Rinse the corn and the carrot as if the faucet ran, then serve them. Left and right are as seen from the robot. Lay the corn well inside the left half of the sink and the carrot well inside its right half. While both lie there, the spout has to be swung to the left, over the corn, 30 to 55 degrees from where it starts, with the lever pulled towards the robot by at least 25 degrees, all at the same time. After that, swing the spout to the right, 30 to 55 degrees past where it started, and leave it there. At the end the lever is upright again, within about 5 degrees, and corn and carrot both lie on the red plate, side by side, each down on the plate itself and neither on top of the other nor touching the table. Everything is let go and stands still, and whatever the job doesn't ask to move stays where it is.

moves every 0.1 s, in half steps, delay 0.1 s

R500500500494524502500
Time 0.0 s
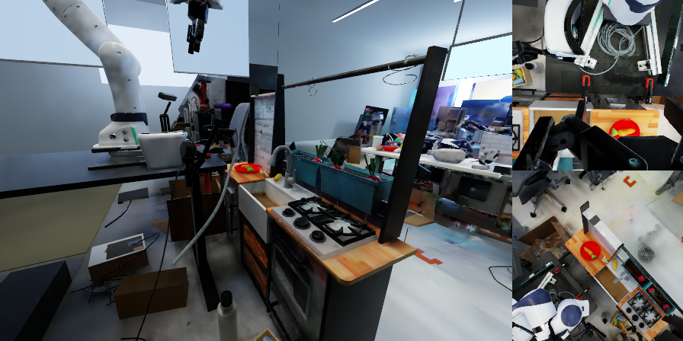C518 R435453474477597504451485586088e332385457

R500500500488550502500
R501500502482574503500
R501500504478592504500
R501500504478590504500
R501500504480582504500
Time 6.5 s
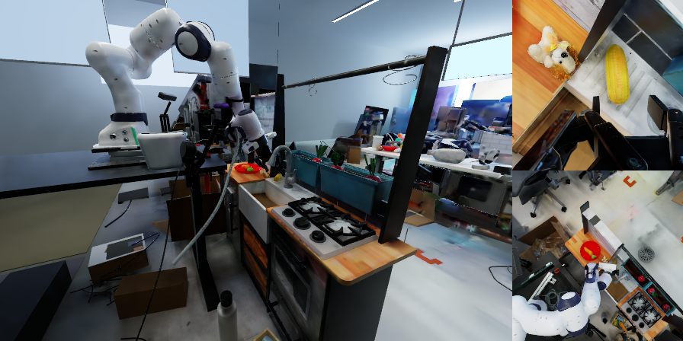C518 R521584505541587526586472458059e442442462

R511514501
R507510502
R503504503
hold
hold
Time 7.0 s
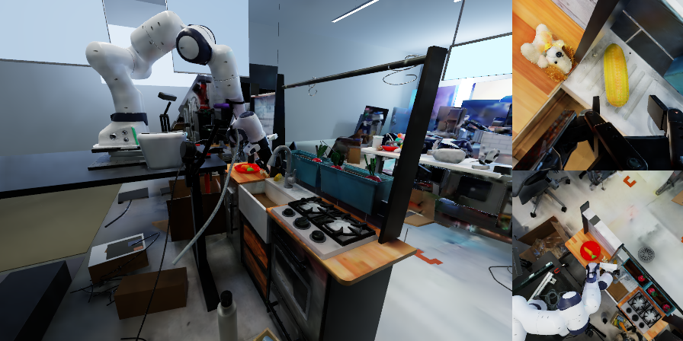C518 R523586505541587526586472458059e443445462

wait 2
R506516505
R512528507
R515532508
R512524507
R508516506
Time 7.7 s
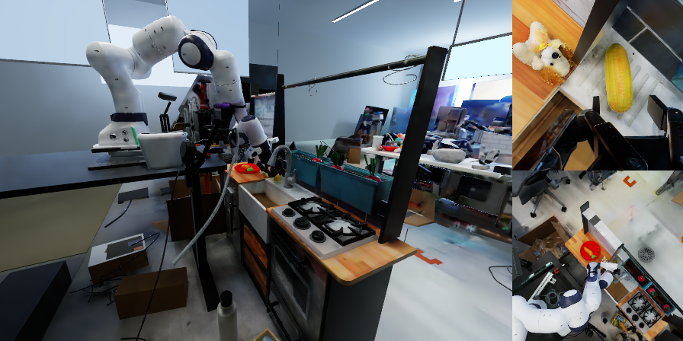C518 R525591507541588526586472458059e444450464

R507514504
R507516502
R507514504
R507514504
R505512503
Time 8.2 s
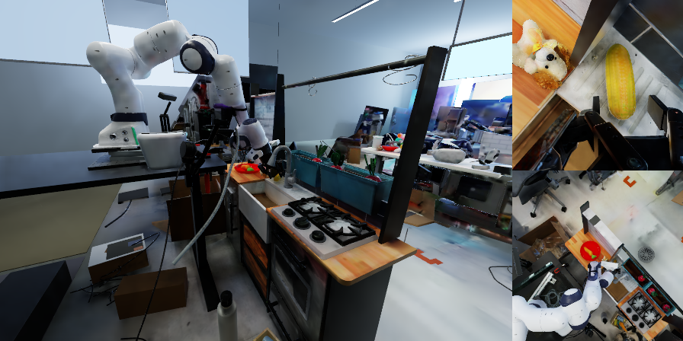C518 R526594508541588526586472458059e444453465

R502508501500502500460
R502504499500502500460
R502502501500502500460
R502502501500500500460
R500502500500500500464
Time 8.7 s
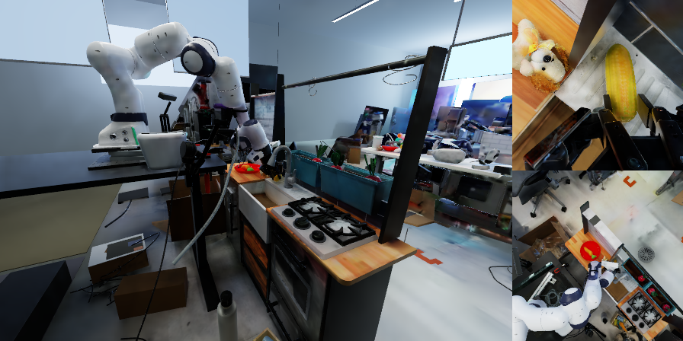C518 R527595508541588525586472457032e445455466

R500502500500500500472
R500502500500500500472
R500502500500500500472
R488480493
R476460489
R446442479495504510490
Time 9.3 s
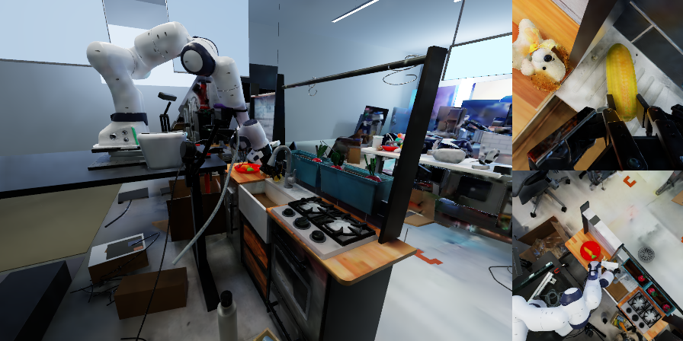C518 R525593507541588525586472457028e444450467

R425440473489508518490
R424448475485508521490
R432458483487508519490
R447474478490506516490
R443488471488508516490
